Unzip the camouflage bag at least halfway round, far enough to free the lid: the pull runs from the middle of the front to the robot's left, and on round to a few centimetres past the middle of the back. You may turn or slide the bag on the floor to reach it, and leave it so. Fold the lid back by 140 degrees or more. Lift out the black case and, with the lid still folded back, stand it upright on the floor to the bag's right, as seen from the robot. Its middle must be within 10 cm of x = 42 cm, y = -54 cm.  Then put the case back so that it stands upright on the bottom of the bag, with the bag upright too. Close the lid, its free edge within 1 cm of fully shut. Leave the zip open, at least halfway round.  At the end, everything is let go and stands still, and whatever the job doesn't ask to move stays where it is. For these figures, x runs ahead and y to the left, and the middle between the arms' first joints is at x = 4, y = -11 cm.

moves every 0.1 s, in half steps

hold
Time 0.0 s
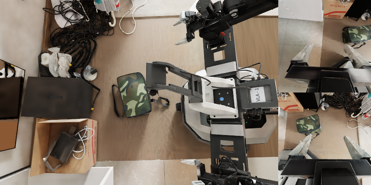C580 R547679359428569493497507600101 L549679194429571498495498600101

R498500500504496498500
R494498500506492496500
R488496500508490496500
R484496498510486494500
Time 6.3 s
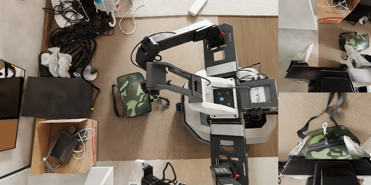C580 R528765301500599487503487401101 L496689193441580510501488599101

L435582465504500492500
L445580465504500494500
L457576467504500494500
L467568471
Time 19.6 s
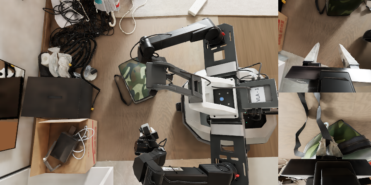C580 R534778323496599490474489404008 L513744236483587547594500534059

R521506446496508500492 L533454455
R521506446498510500492 L537452457
R521506448498508502492 L537452459500498502500
R527506443498510502492 L521472476
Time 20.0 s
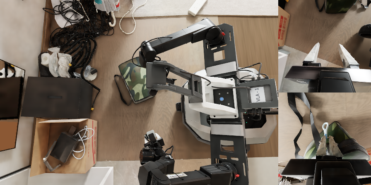C580 R536778316494599489462488408008 L519736229482587547594500535059

R529506439498514500492 L510490490
R525506433500514500492
R519504432498512500492
R507504432498514500492
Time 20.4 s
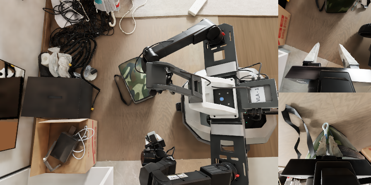C580 R539778306492599490448487415008 L519735228482587547594501535059

R499504436500518500492
R481504442500522500492
R473504451500520500492
R467504457500520502492
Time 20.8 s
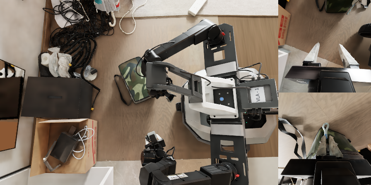C580 R534778298491599491433487427008 L519735228482587547594501535059

R467504461500522502492
R465502465500522500492
R461502469502522500492
R459502469502524500492
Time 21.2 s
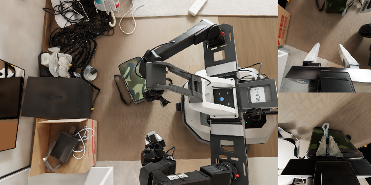C580 R527778293489599492421487440008 L519735228482587547594501535059

R461502469502524502492
R461504471500524502492
R461504471500524502492
R476502479502512502492
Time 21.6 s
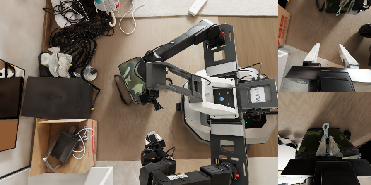C580 R517778289488599495410487459008 L519735228482587547594501535059

R480502480502510502492
R482504480502512500492
R482504482502512500492
R492502486
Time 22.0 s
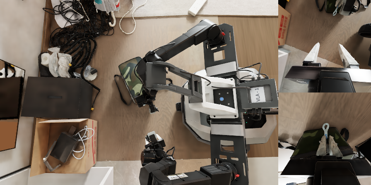C580 R512778287487599496406487468008 L519735228482587547594501535059

R496504488502504500492
R496504488502506500492
R496504488502506500492
R496502488502506500492
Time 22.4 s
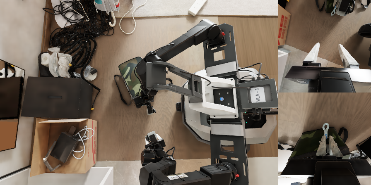C580 R509778285487599496404486474008 L519735228482587547594501535059

R500502490502504500492
R500504490502502500492
R500504490502502500492
R504504492
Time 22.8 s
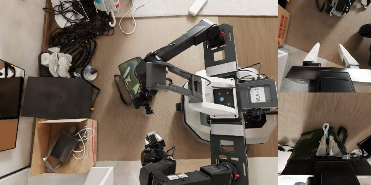C580 R507778285487599497403486479008 L519735228482587547594501535059

R508504494
R510502494
R510502494
R510504494
R510504494
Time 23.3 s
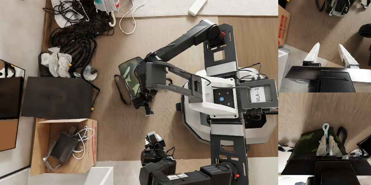C580 R507778284487599497403486479008 L519735228482587547594501535059

R510502496
R510502498
R510502498
R508502498
R508502498
R510502498
R510502498
R508502496
R506502496
R508502498
R510502498
R508502498504496500514
R508502498502496500514
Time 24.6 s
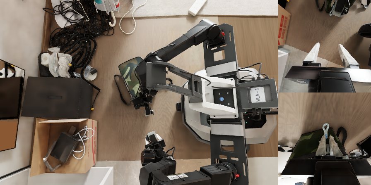C580 R507778284486599497403486479014 L519735228482587547594501535059

R510502498504496498511
R502496498
R498492496
R498494496
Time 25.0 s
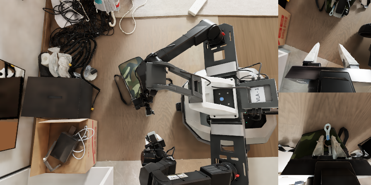C580 R509779284487599498403487478021 L519735228482587547594501535059

R498494498
R498496500
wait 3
R496502504502502500500
R492502508504504502500
R488502510504506502500
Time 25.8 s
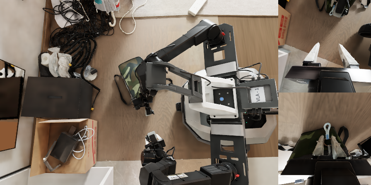C580 R508779285487599500403487478021 L519735228482587547594501535059

R490502510504508502500
R492502506502506502479
R496502502500502500479
R496502500500502500490
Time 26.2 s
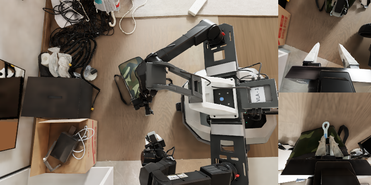C580 R507779286487599502403488479010 L519735228482587547594501535059

R496502500500502502490
R496502500498504502490
R494502500
R492500498
R494500500
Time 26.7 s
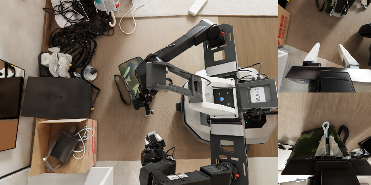C580 R507779286487599502403488479010 L519735228482587547594501535059

R496502500
R496500500
hold
hold
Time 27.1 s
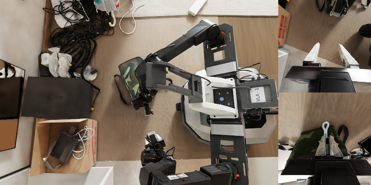C580 R507779286487599501403487480010 L519735228482587547594501535059

hold
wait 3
R496500498500504500490
R492500494500508500490
R480500488498514500490
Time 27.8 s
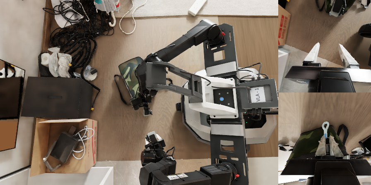C580 R506779286487599502402487483011 L519735228482587547594501535059

R472500483498518500490
R462500479496524500490
R453500475494526502490
R448500485494528502490
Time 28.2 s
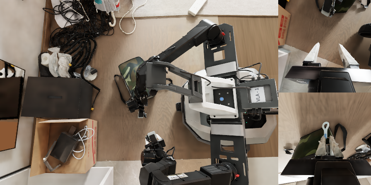C580 R500779283488599503401488498011 L519735228482587547594501535059

R446502497492528502490
R444502505488528502490
R442502511486528504490
R444502521490530504490
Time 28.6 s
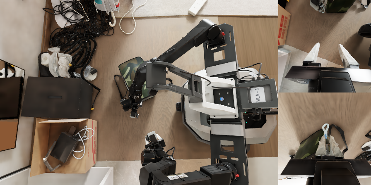C580 R492778282488599498402489518011 L519735228482587547594501535059

R447502537496530504490
R455504551500528504490
R463504563502526502490
R465500565502526502490
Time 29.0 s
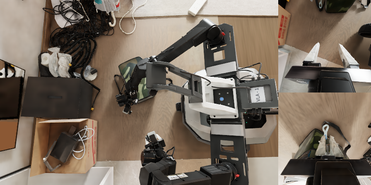C580 R485778288486599497408488538011 L519735228482587547594501535059

R467498563502526502490
R471498561504528502490
R475498561504528502490
R477498560504530502490
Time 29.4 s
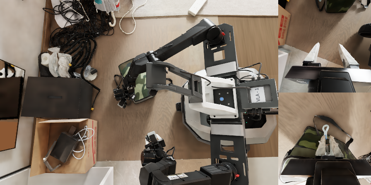C580 R480778298485599500419488557011 L519735228482587547594501535059

R477498560504532502490
R477498558504534502490
R479498554504534500490
R481498550504532500490
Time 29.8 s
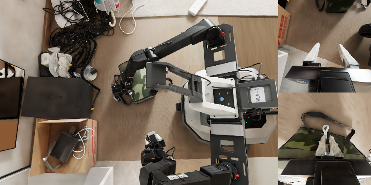C580 R477778307486599503435489575011 L519735228482587547594501535059

R485500548504532500490
R485500546504530500490
R483500544504532500490
R483500544504532500490
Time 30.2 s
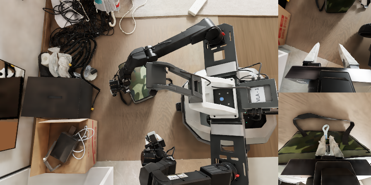C580 R474778314487599505455489589010 L519735228482587547594501535059

R483502544504532502490
R483502544504530504490
R483500544504530506490
R485500546504530506490
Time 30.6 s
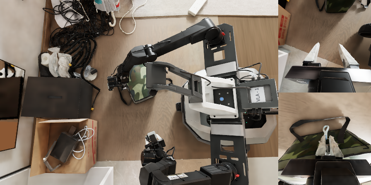C580 R471778319486599506473490596010 L519735228482587547594501535059

R483500544504528506490
R489498536506518504490
R493500532506514502490
R493500528506512502490
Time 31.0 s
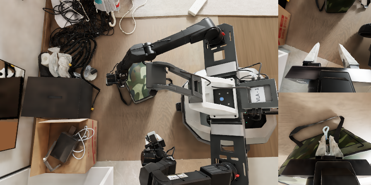C580 R469778323484598508490490599010 L519735228482587547594501535059

R495500526506510502490
R497502526506508500490
R496502522506506500490
R498504520506506500490
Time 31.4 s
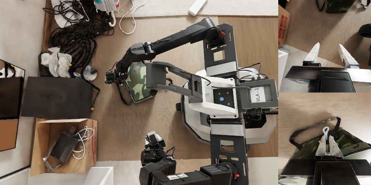C580 R467778326483598509498490600010 L519735228482587547594501535059

R500504520506506498491
R504502516506502498491
R508504512506498498491
R506500508506498498491
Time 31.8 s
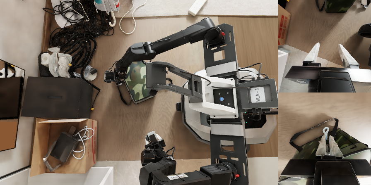C580 R465778328481598510502490600010 L519735228482587547594501535059

R506500506506498496491
R510502506506496496491
R514504506506496496491
R508500504506496496491
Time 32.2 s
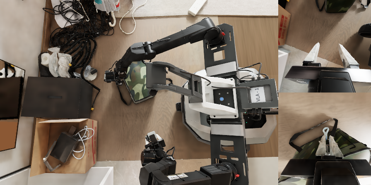C580 R465778328481598511503490599010 L519735228482587547594501535059

R506500502504498496491
R510504502504496496490
R506500502
R506500502
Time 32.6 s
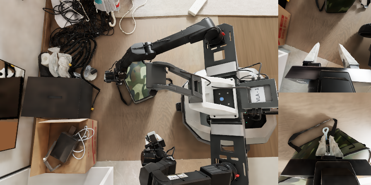C580 R465778329481597512502488599010 L519735228482587547594501535059

R504500500
hold
hold
R502500500500500498526 L488508518506512508500
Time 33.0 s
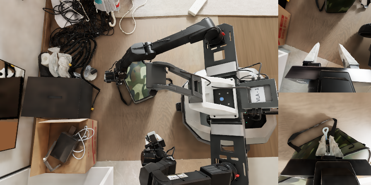C580 R466778329482597514501486599013 L519735228482586547594501534059

R502500500500500498526 L479514536510524516500
R498502494496500500520 L475520545512526520500
R498502496 L475520547514526520500
R490474498 L479520548514528522500
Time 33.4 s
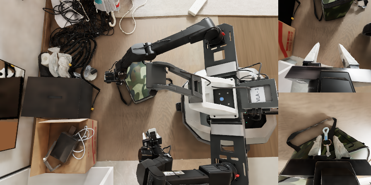C580 R466777329483598514501486599035 L515738236480580557598512517059

R482444498 L479520548514528522500
R482420498 L485516542512522518500
R480406496 L489514534510518516500
R476398497496502506500 L493510530508516516500
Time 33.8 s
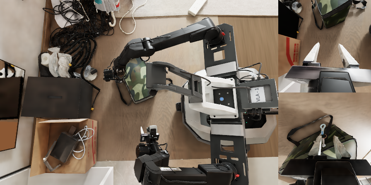C580 R467769331487598515500485599035 L512741243480572566597524503059

R474394493494504508519 L493512532508516516500
R476392495494506508519 L493510536510518518500
R478400496496506508512 L493510534510518516500
R484420516494518508500 L495512536510520520500
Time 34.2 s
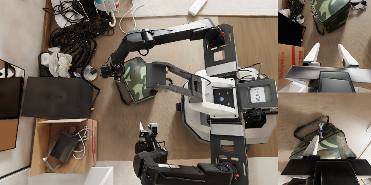C580 R466754332486598515504486599054 L510742248480566573593536493059

R493440534490528504500 L493514542513522524500
R497460552490536502500 L499514544515522524500
R497470570492542502500 L499514544515522524500
R502478576494542502500 L501514542513522526500
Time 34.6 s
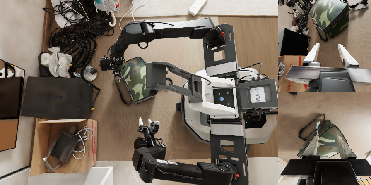C580 R469749340490599511527492596054 L510744256481556581584552483059

R502478576494542502500 L503512544513522528500
R500476574492542502500 L505512542515522528500
R498476574492542502500 L507512540515520528500
R500478574494542502500 L509512538513518528500
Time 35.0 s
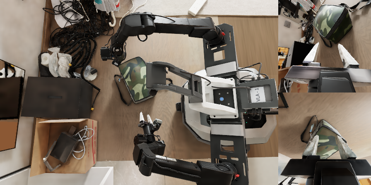C580 R471748350494600508550496587054 L510746262483546587570567478059

R502480574494542502500 L513510540513518526500
R504480574494542502500 L515508540515520528500
R504480576494542502500 L515508538515520530500
R504480576494542500500 L517510536515518530500
